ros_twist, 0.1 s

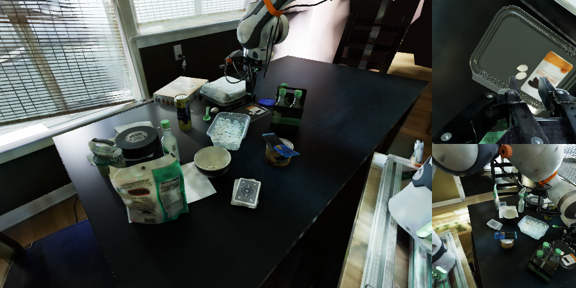R 619 -284 95, 1 2 -100, 33 -94 -1, 30. Camera 192 502 480, 51 -63 -59, -79 -61 -4

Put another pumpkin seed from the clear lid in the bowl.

twist: {linear: {x: 0.000, y: 0.000, z: 0.000}, angular: {x: 0.00, y: 0.00, z: 0.00}}
gripper: {position: 0.031}
